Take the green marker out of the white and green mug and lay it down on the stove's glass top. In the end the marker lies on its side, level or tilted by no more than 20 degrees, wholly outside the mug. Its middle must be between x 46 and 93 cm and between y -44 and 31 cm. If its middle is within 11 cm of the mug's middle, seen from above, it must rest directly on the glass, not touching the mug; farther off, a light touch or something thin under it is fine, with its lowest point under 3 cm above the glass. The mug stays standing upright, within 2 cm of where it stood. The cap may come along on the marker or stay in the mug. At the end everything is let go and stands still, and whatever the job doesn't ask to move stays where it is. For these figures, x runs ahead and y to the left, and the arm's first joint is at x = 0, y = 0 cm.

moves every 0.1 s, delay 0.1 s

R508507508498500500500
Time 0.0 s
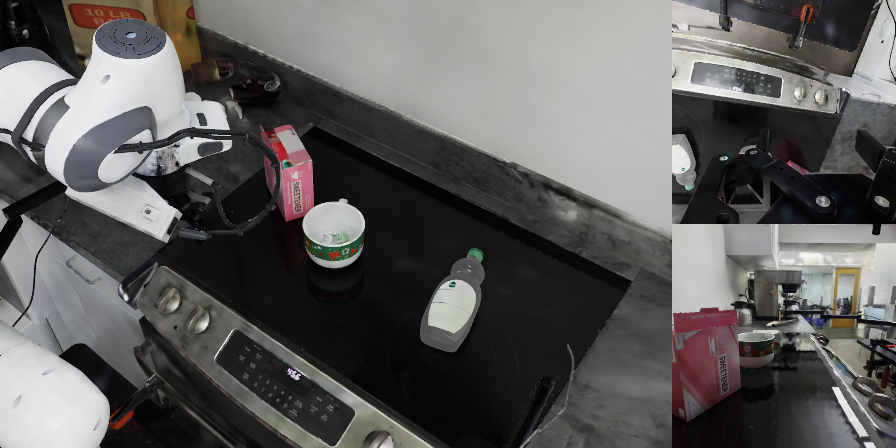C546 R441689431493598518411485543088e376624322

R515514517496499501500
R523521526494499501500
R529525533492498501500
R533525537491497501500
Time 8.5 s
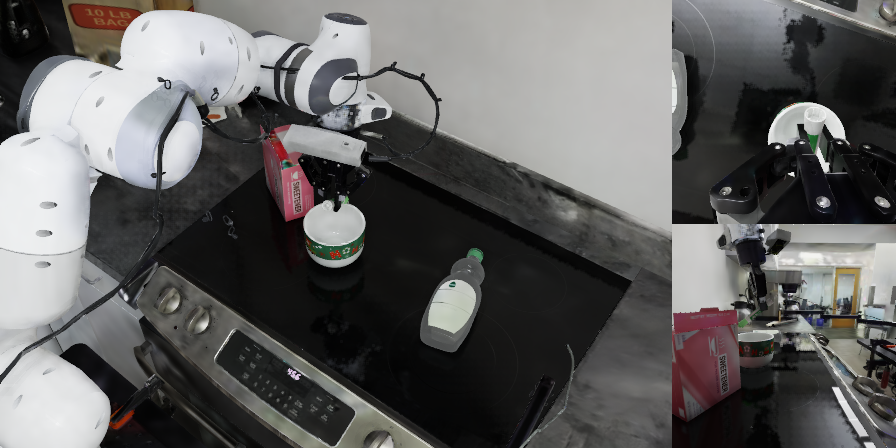C546 R494742494492598481407499537018e435629416

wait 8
R501501501
R501501501
R501501501
R513500507502500498490
R525499513505500497490
R538499519508500496490
R546501521510500496490
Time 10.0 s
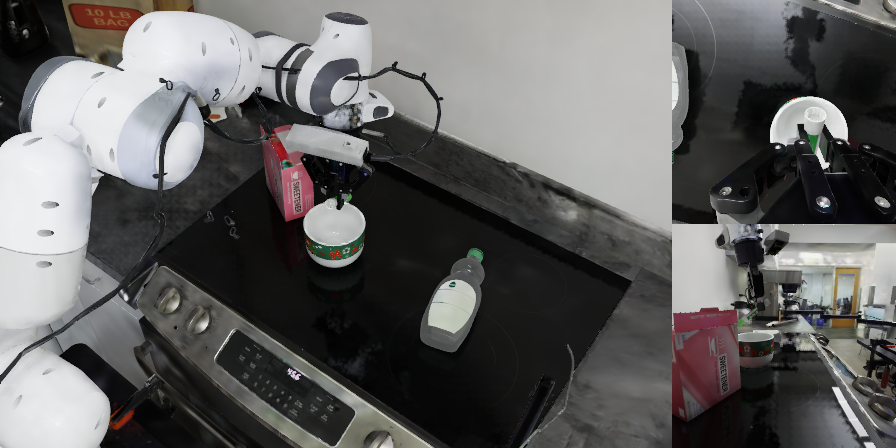C546 R497742496493598484407500537018e436630416

R548502522510500496490
R548506523510500496490
R547509524511500496490
R545511525511499496490
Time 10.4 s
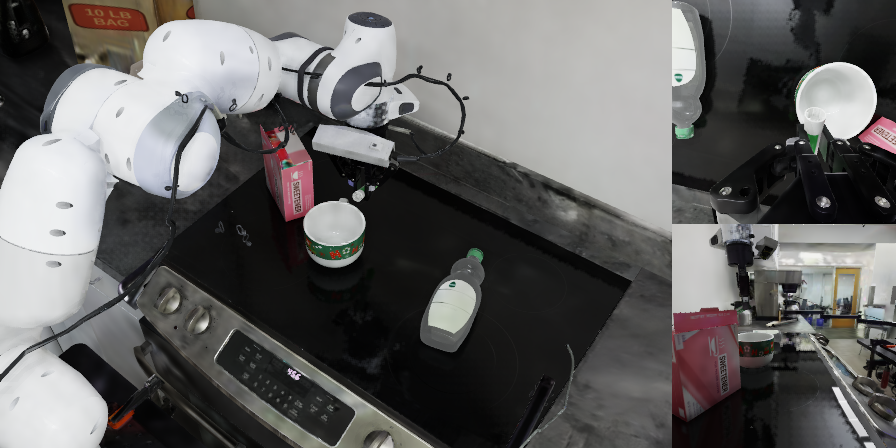C546 R510742502498600495407500538018e441634418

R544515525511499496490
R543518525511499496490
R541520525511499496490
R539526524511499496490
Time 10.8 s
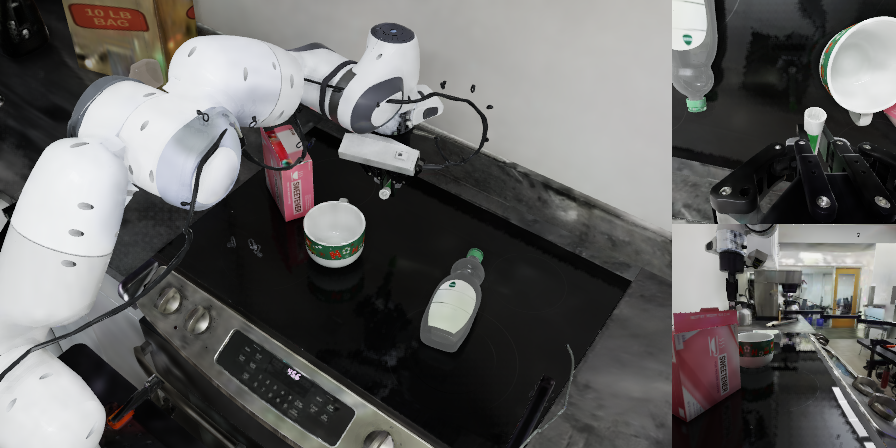C546 R522746508502600506407500538018e446640419

R537530523511499495490
R534532522511499495490
R529537520511499495490
R525541518511499496490
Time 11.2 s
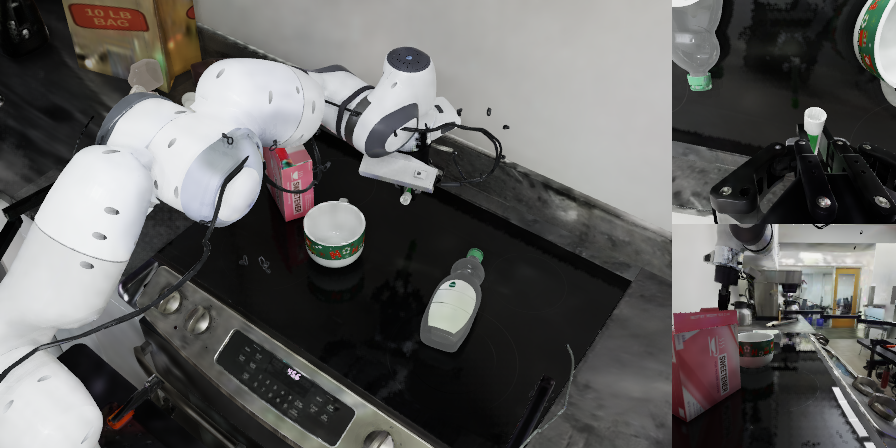C546 R532755514507598517408500538018e451648421

R522542516511498496490
R517541513509498496490
R513537510508499497490
R509531509506499498490
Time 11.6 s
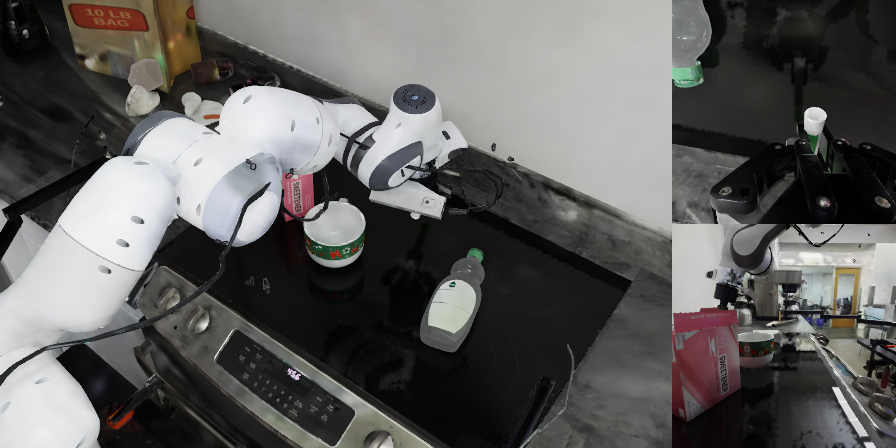C546 R538769517511596527408500538018e456658422

R506522508505499498490
R505517507503498499490
R503513506
R503511506
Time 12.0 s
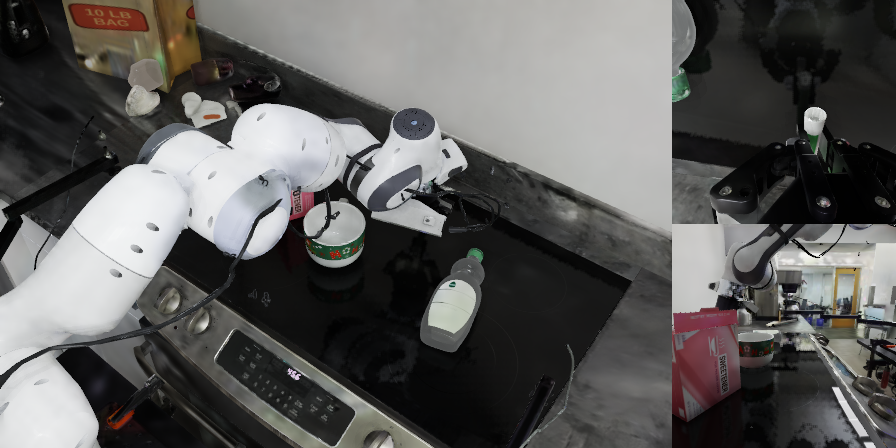C546 R539776518512595530408500538018e458662423

R503510505
R502510505
R502510504
R502508504
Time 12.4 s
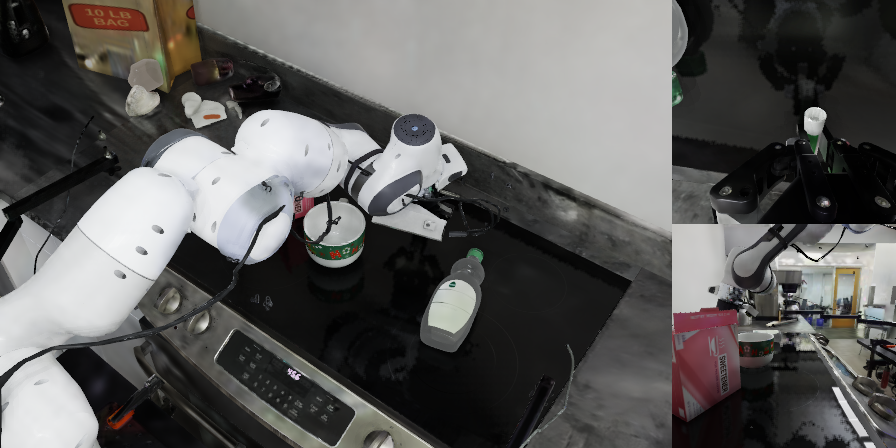C546 R540779518512595530408500538018e459665423

R502507504
R502506504
R502504504
R501504503
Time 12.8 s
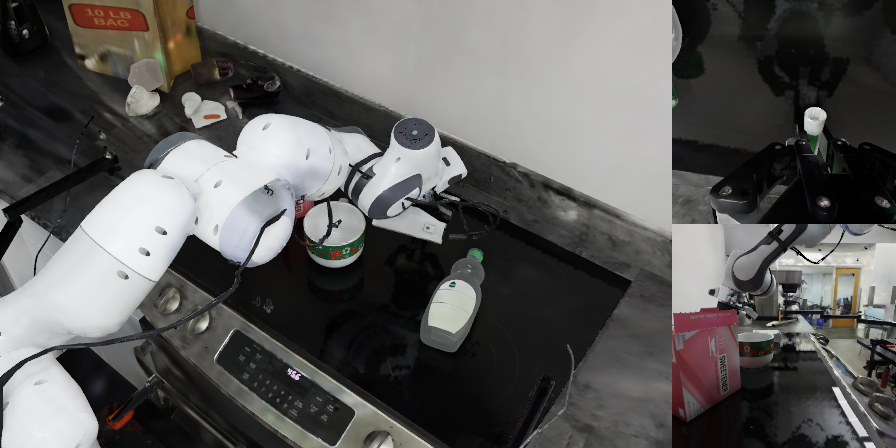C546 R540781518512595530408500538018e459667424

R501504502
R500503502
R500503502
R500503502
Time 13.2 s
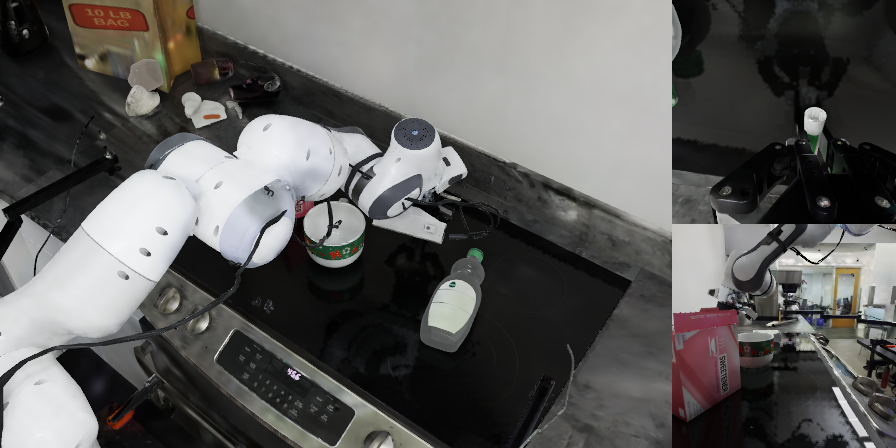C546 R540781519512594531408500538018e459667424

R500503502
R500503501
R500502501
hold
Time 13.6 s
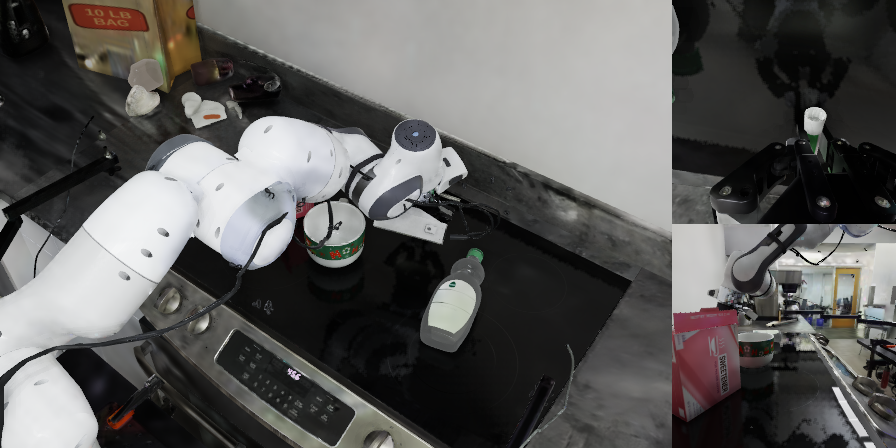C546 R540781519512594531407500537018e459668424

hold
hold
R500499500500500500518
R500499499500500500518
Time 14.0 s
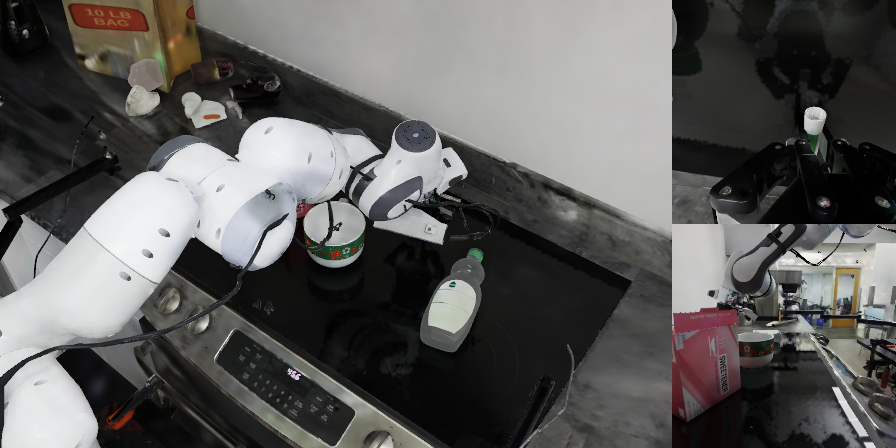C546 R540782519512594531407500537018e460668424

R500495499500500500531
R500491500500500500524
R500471500500500500537
R499451499500500500528
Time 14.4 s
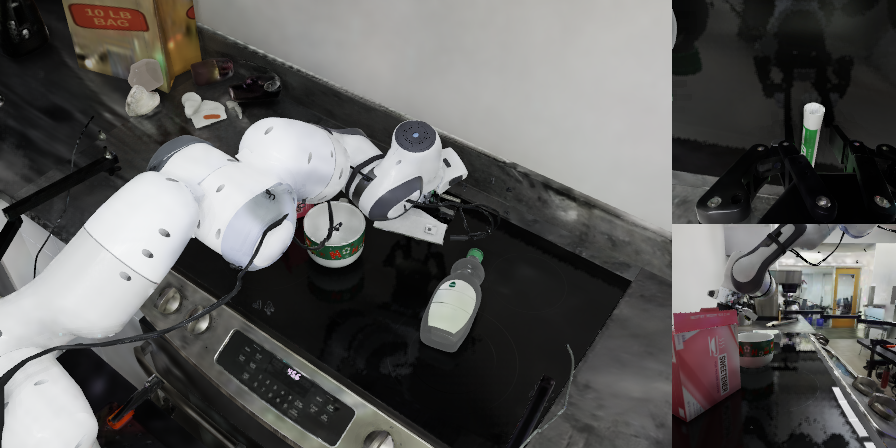C546 R540781519512594531407500537047e459667424

R498431498500500500537
R494417495499500501528
R490436490497501502519
R487459486497501503510
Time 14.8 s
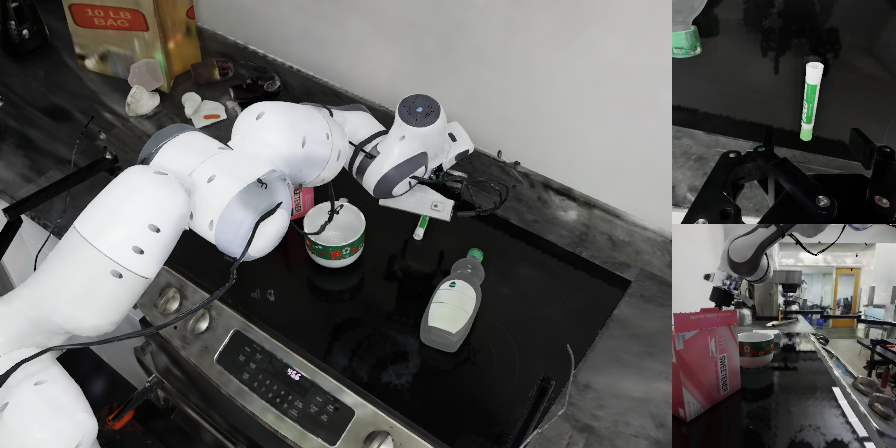C546 R543765523514593534407501536083e458662422

R487483483496502503500
R489497483496502503500
R490501485497502503500
R492498487497502502500
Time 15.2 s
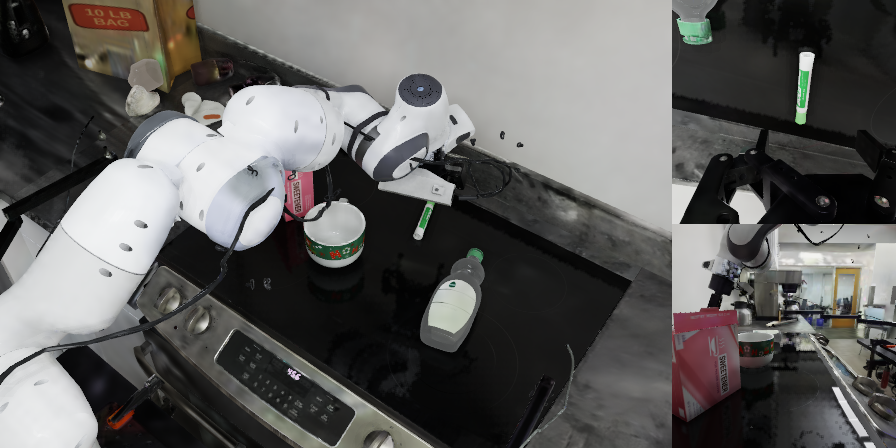C546 R542759522513593534406500535088e457656421

R494495489497502502500
R495494492
R496495495
R497498498
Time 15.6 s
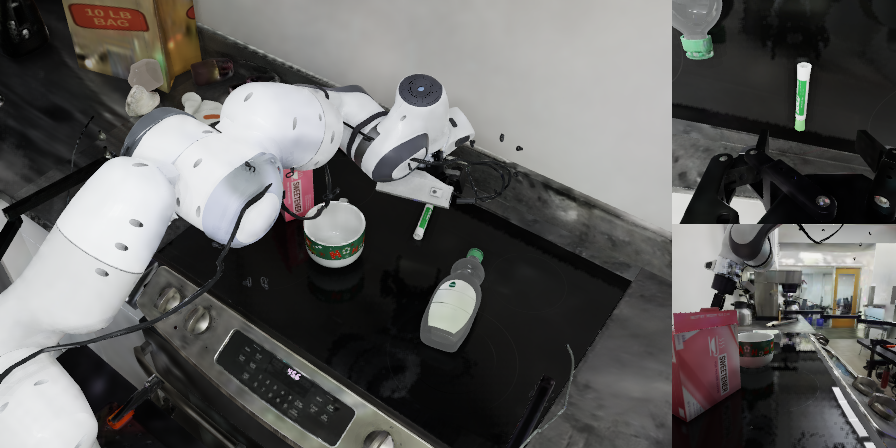C546 R541758519512594532407499537088e456654420

hold
R500503501
R501503502
R502502502
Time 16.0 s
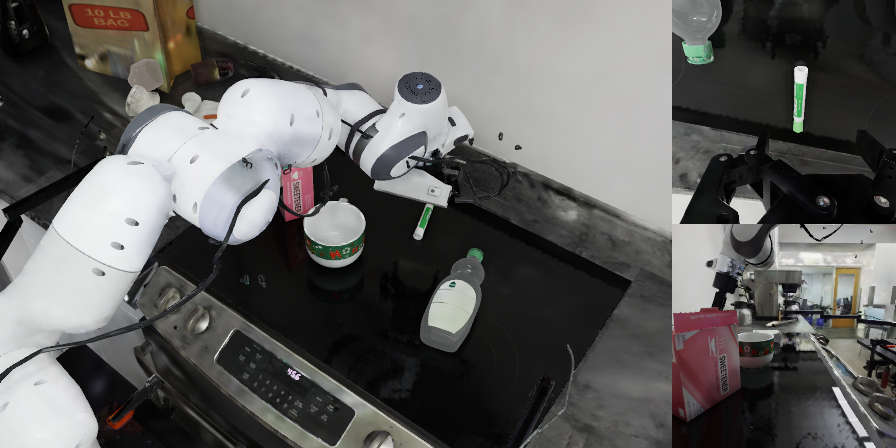C546 R539757518511594531407499537088e456652420

R503501502
R503501502
R503501502
R503501502
R503501502
R503501502
R503501502
R503501502
R502501502
R502501502
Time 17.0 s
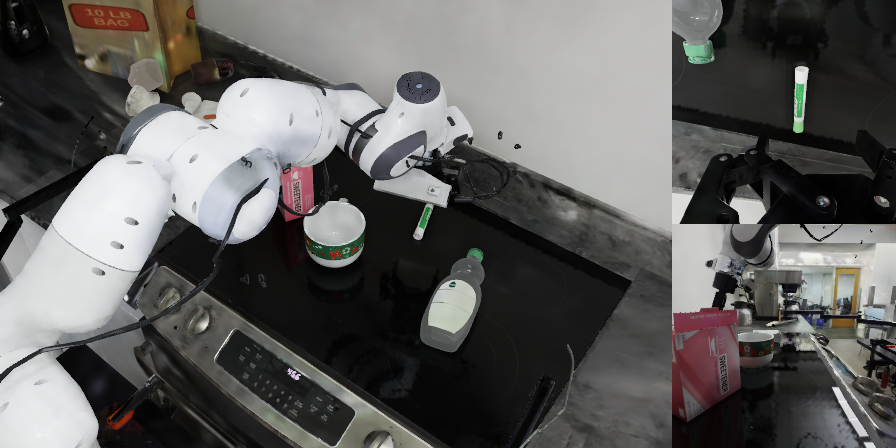C546 R540757519512594531407500537088e456652420

R502502502
R501501502
hold
hold
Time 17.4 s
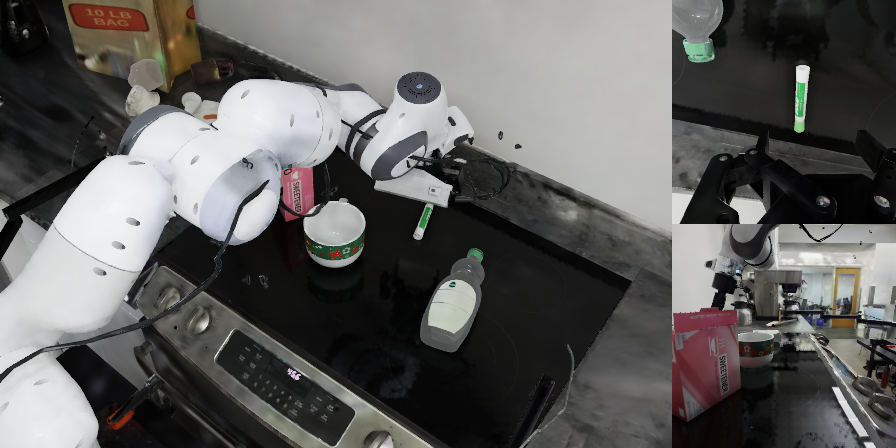C546 R540758519512594531407500537088e456653420

hold
hold
hold
hold
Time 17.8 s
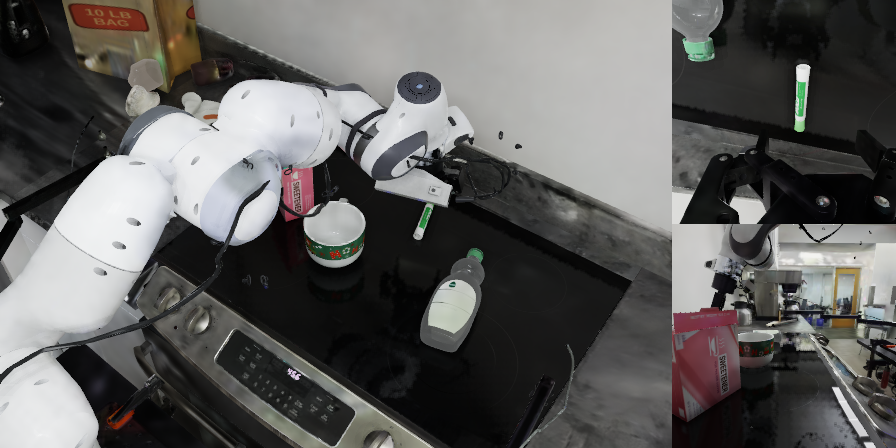C546 R540758519512594531407500537088e456653420

hold
hold
hold
hold
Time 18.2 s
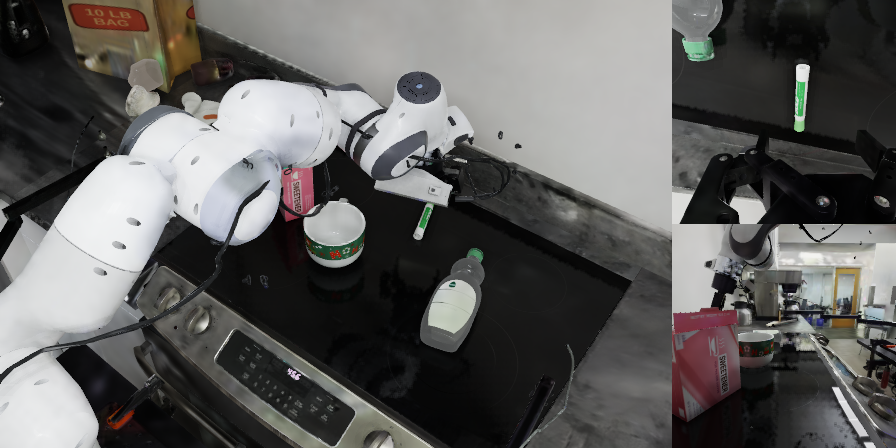C546 R540758519512594531407500537088e456653420

hold
hold
hold
hold
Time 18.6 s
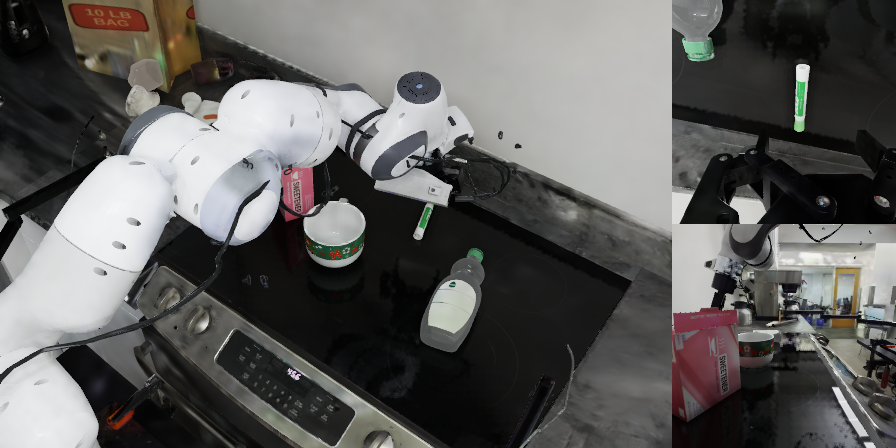C546 R540758519512594531407500537088e456653420

done
